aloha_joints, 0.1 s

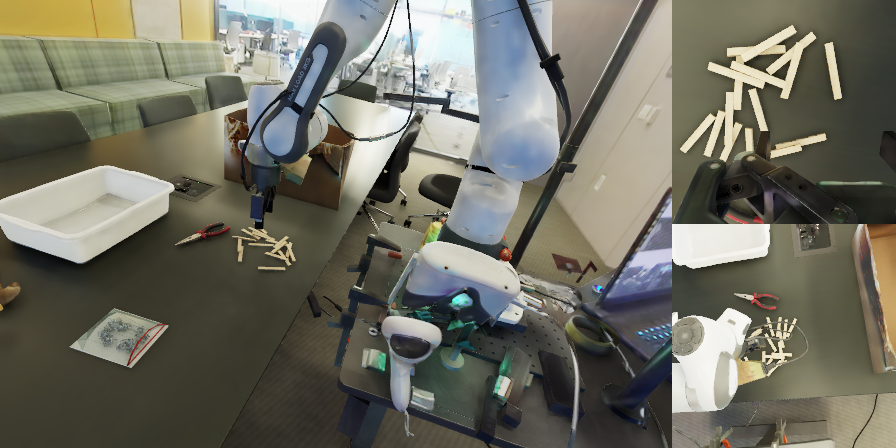R joints 4 24 -3 -137 -3 161 -13, 489 14 134, -3 -1 -100, -30 95 0, 84. Camera 89 662 599, 25 -82 -51, -91 -38 16
[0.067, 0.412, -0.044, -2.395, -0.056, 2.802, -0.230, 1.00]

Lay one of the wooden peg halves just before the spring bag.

[0.077, 0.603, -0.032, -2.467, -0.105, 3.093, -0.378, 1.00]
